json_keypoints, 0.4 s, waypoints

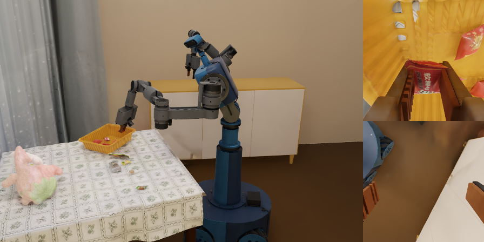R 306 -487 246, 11 1 -99, 60 -80 6, 68. L 622 212 73, 31 -10 -95, 33 94 0, 17. Base. Head 35 43. Camera 13 2032 818, 13 -93 -34, -99 -14 0
{"right": {"points": [292.4, -488.0, 365.1, 279.3, -451.4, 243.4, 332.1, -521.6, 248.4]}, "left": {"points": [584.4, 224.2, 186.2, 627.6, 229.0, 72.9, 615.5, 194.4, 72.8]}, "base": [0.0, 0.0, 0.000], "head": [0.616, 0.742]}

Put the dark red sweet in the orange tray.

{"right": {"points": [292.0, -488.2, 365.1, 278.9, -451.5, 243.3, 331.7, -521.7, 248.3]}, "left": {"points": [583.9, 224.5, 176.2, 626.0, 226.2, 62.9, 616.1, 197.8, 62.7]}, "head": [0.613, 0.742]}
